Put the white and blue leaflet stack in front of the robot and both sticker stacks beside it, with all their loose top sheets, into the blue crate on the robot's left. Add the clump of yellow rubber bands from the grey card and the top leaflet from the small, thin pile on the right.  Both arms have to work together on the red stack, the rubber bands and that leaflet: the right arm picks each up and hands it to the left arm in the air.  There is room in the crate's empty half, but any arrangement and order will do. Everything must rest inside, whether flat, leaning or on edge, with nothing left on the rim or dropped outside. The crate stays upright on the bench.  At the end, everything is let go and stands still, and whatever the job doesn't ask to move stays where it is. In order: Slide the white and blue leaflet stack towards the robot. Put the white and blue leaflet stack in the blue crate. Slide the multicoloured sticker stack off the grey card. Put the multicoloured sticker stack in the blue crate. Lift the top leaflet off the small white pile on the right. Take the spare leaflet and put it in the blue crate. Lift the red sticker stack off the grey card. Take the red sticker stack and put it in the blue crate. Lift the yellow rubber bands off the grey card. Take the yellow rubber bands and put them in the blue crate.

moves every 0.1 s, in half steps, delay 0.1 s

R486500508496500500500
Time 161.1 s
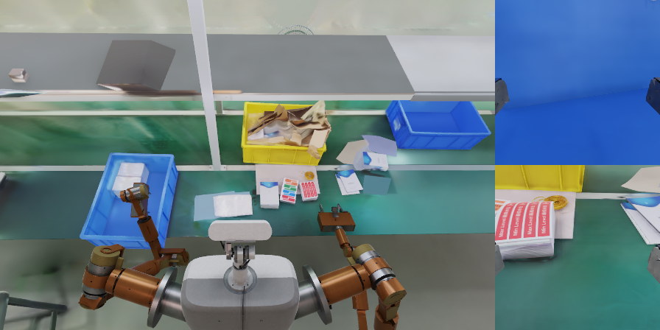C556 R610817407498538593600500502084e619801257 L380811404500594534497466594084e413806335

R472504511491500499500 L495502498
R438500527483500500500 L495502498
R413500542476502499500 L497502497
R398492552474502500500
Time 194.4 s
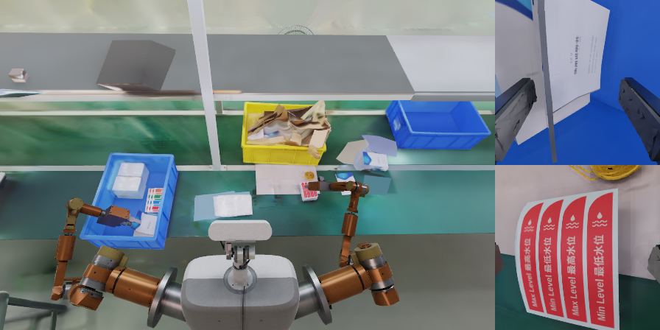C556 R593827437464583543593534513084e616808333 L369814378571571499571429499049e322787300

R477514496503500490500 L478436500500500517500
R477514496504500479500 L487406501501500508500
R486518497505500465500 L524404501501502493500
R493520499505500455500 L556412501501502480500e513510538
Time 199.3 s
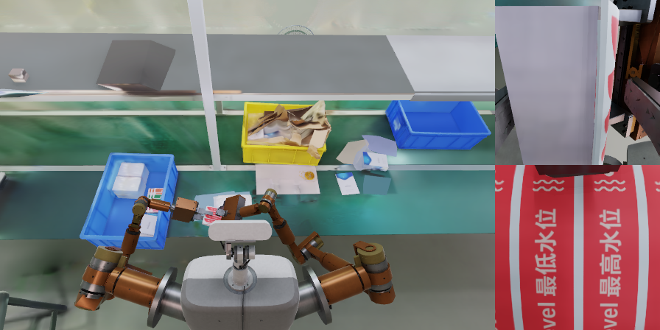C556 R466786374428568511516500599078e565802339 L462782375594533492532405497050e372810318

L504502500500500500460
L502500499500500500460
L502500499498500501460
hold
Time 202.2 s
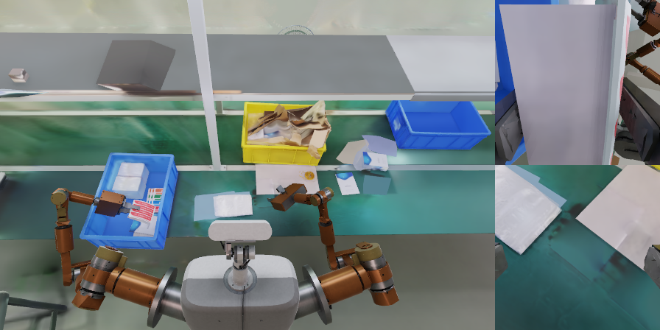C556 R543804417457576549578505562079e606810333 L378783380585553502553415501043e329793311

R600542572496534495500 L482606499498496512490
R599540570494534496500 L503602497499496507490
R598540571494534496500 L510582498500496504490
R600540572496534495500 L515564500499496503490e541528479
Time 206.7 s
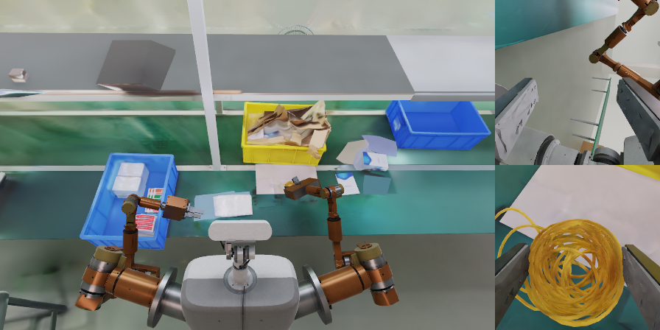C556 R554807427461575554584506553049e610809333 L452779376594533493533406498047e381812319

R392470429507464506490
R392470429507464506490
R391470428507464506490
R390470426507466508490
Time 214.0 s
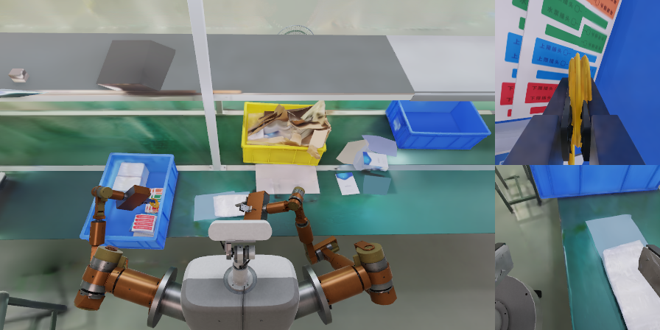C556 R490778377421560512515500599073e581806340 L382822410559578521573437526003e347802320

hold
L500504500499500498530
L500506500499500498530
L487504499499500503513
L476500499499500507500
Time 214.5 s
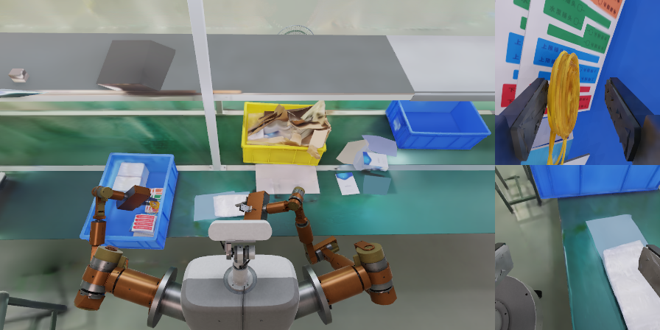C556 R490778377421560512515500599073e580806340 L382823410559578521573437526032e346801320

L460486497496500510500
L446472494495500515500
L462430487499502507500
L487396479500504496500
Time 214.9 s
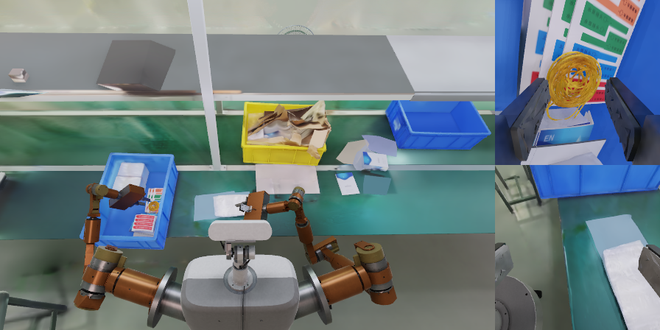C556 R490778377421560512515500599073e580806340 L373816408553583518578444527032e341798323

L502378467504508490500
L509376453507510484500e493488526
L512394454507510484500e499492524
L508414462506508487500
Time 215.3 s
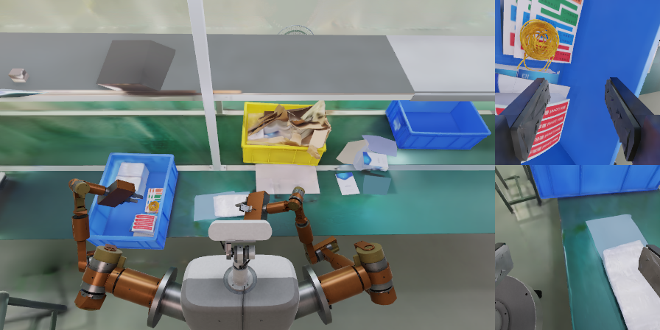C556 R490778377421560512515500599073e580806340 L374793401561577517574436521032e337794327

L506444472501506493500
L503468486500504496500
L501484493
L499496498
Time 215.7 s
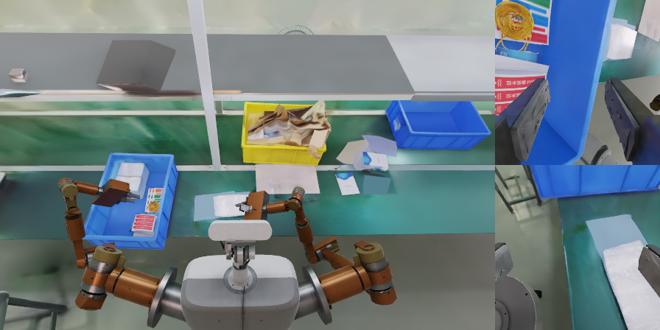C556 R490778377421560512515500599073e580806340 L376783395566573515571432517032e336793330

hold
hold
hold
hold
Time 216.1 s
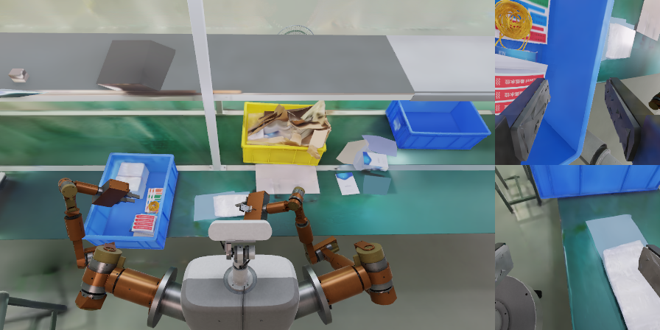C556 R490778377421560512515500599073e580806340 L376782395566573515571432517032e336793330

hold
hold
hold
hold
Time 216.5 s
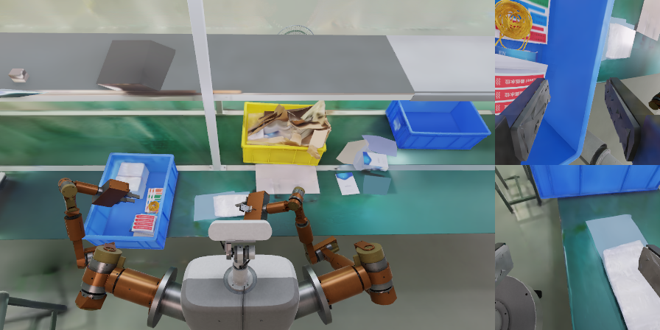C556 R490778377421560512515500599073e580806340 L376782395566573515571432517032e336793330

hold
hold
hold
hold
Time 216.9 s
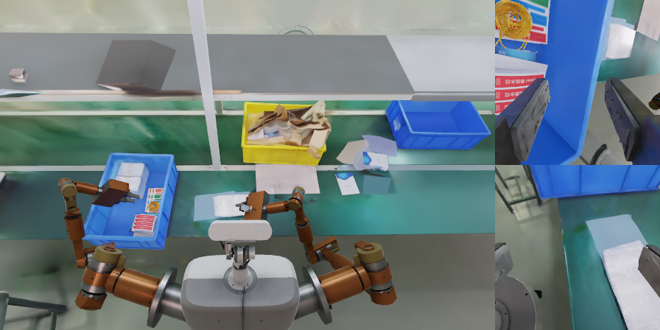C556 R490778377421560512515500599073e580806340 L376782395566573515571432517032e336793330

done
